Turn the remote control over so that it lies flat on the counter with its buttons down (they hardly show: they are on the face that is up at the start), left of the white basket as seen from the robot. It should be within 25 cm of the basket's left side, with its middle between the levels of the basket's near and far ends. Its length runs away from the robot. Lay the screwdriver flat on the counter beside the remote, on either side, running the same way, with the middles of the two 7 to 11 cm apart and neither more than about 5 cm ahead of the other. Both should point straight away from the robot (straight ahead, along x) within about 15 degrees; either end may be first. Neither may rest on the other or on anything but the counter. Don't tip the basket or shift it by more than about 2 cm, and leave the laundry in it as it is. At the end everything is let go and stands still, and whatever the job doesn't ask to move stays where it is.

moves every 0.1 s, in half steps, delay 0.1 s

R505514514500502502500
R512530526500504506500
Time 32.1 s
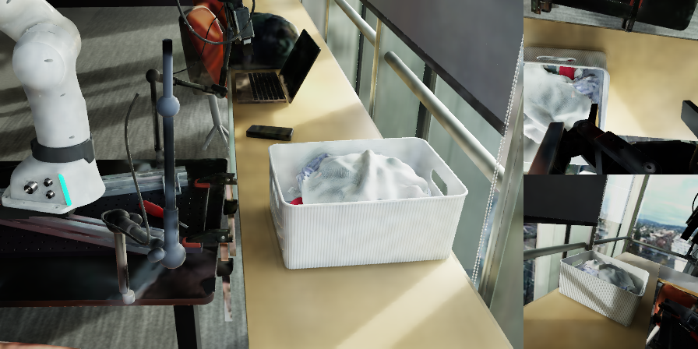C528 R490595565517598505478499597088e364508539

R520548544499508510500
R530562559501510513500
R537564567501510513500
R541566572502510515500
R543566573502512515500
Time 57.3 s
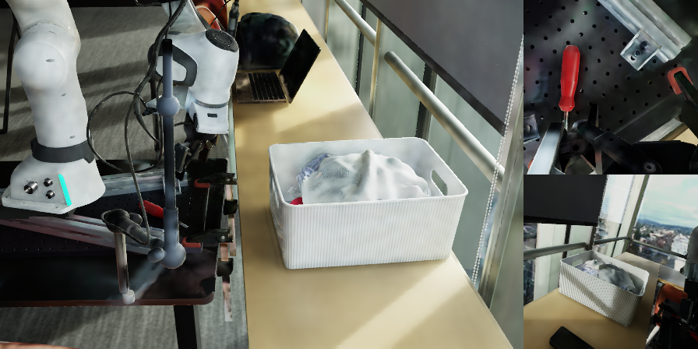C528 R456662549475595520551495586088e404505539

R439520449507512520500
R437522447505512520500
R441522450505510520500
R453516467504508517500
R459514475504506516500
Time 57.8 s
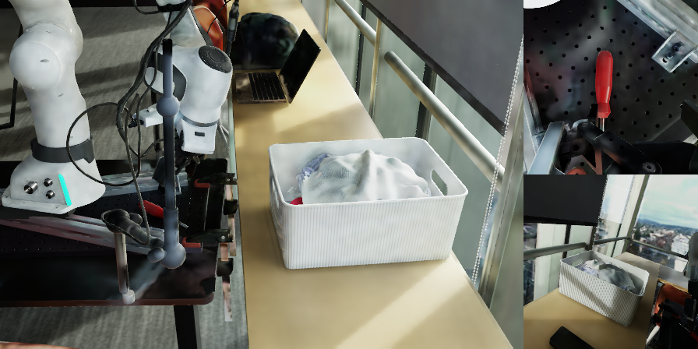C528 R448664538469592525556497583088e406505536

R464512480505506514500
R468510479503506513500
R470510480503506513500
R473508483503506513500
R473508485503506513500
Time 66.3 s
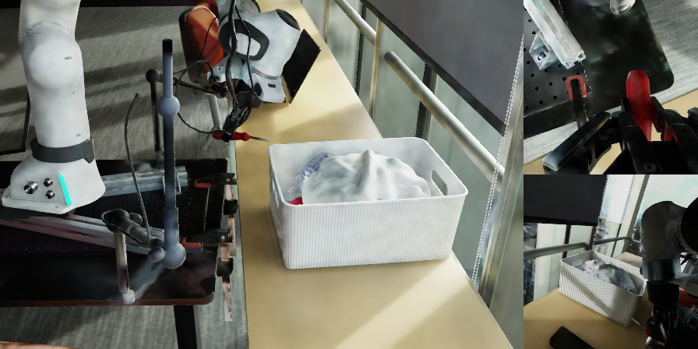C528 R477657591458589515529497596025e426513554

R568536559497488512490
R552534546495490511490
R556540547495490511490
R559542550496490509490
R568546557496488509490
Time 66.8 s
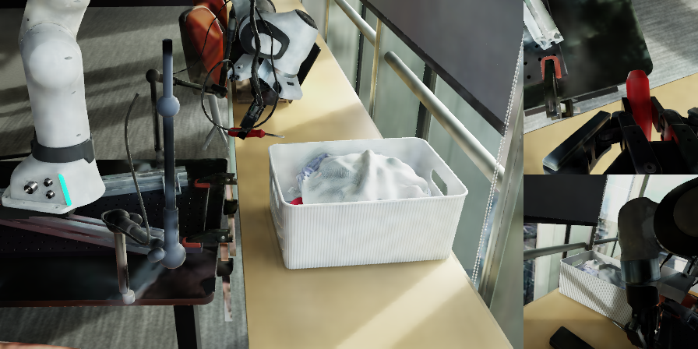C528 R487659600456589513523497597025e435519559

R554542547494490509490
R556546547494490509490
R560550548494490509490
R571552553494490509490
R556548541494492509490
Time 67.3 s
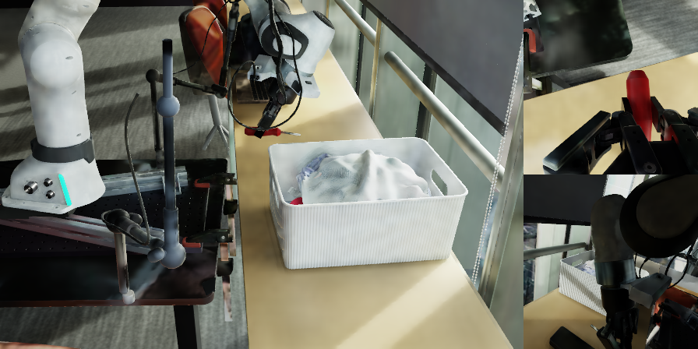C528 R498662609456589511518497598025e443527564

R557552543494492509490
R560556546494490509490
R569558553494490509490
R555554543494492509490
R557558543494490509490
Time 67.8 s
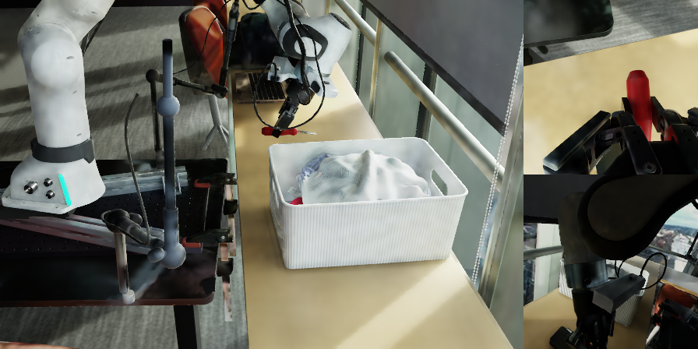C528 R510666617455589509513497599025e451538569

R557558543494490509490
R559556544494490509490
R554556541494492509490
R538552530494494507490
R529550524494494507490
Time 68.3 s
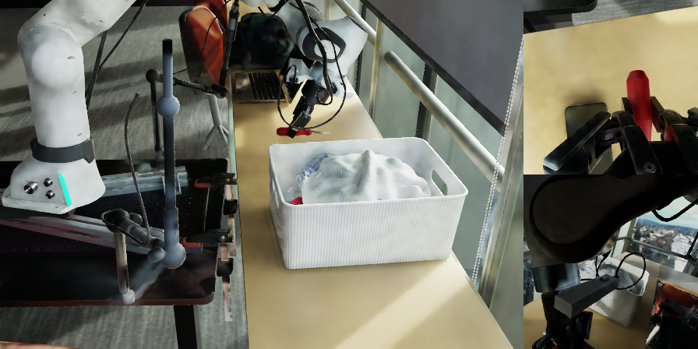C528 R520670624454589506509497600025e457551573

R524548520494494507490
R520544518494494507490
R516542517494496507490
R513542514494496507490
R509542513494496507490
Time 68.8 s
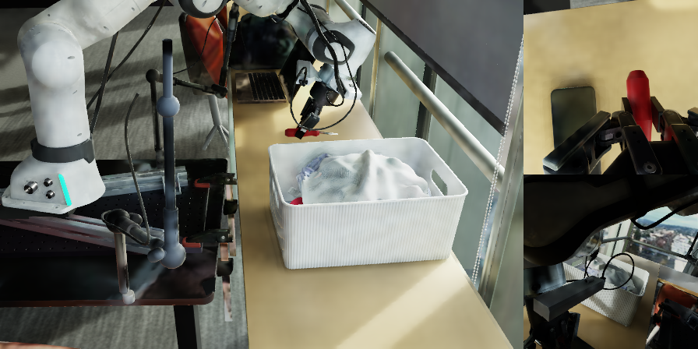C528 R525672628454588506507497600025e460560575

R509542513493496504490
R507542512493496504490
R502540509493496504490
R497538505494498507490
R493536502494498507490
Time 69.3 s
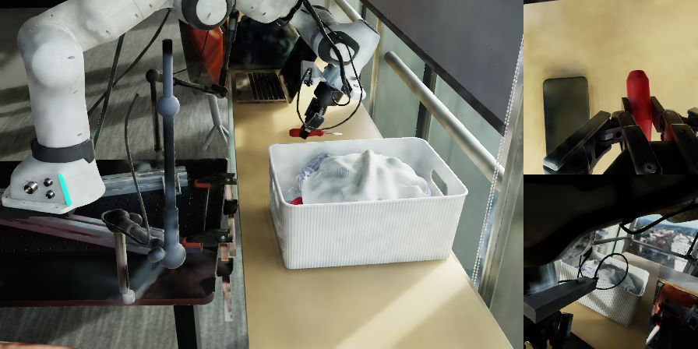C528 R528673630454589505505497600025e462567576

R490536499494498507490
R488534499494498507490
R488534497494498507490
R492532500495498505490
R498524501
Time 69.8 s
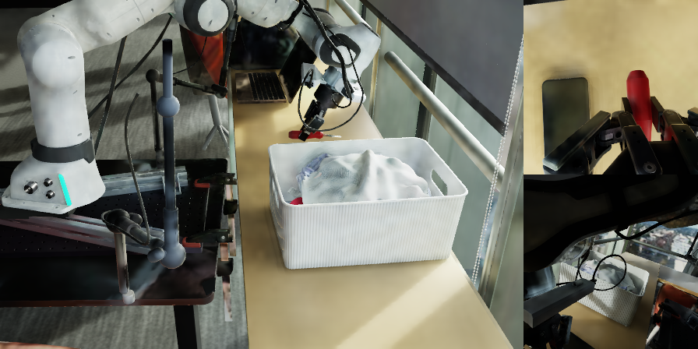C528 R527675630451587503505499600025e462570576

R501512502
hold
R502494500
R502492499
R499494498
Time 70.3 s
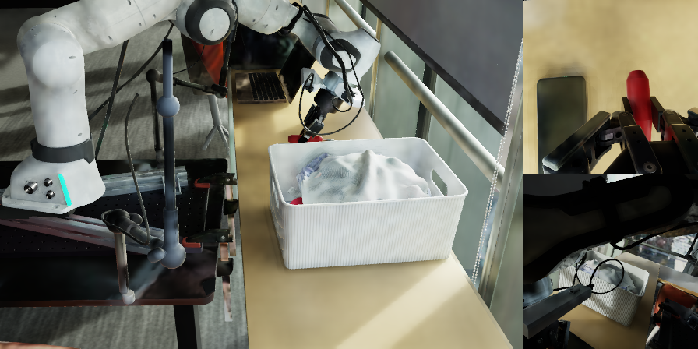C528 R527678630451587502504500600025e463575577

R497498497
R497498497
R497498497
R497498497
R497498497
R497498497
R497498497
R497498497
R497498497
R499498498
R499496498
hold
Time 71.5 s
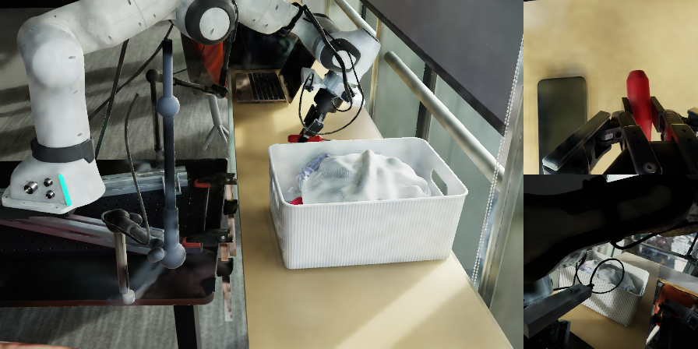C528 R527678630451587502504500600025e463574577

hold
hold
R493506502
R486510505
R488526505
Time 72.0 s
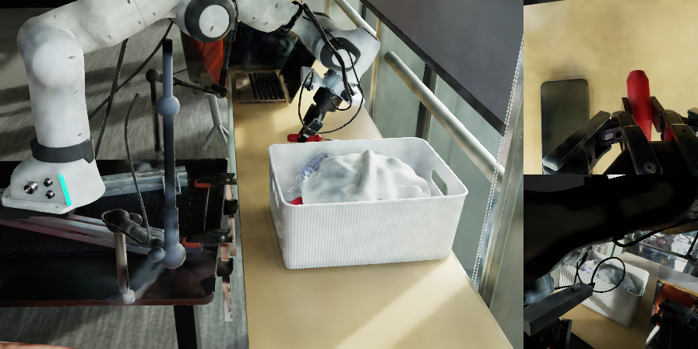C528 R526677630450587501504501600025e462573577

R494540509
R499544510
R504544509
R508542510
R510540511
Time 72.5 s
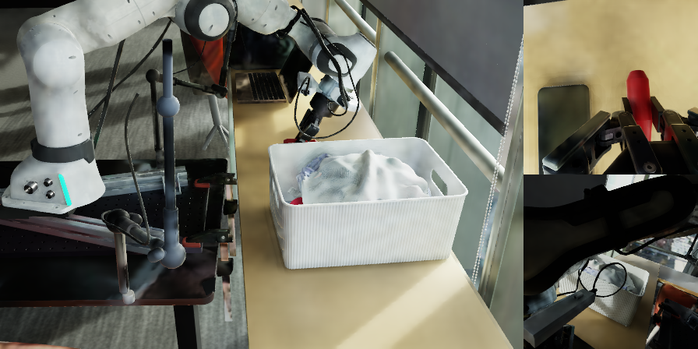C528 R524681629450586501505502600025e462573577

R511536513503500495490
R513530514503500495490
R513526514
R511522513
R511522513
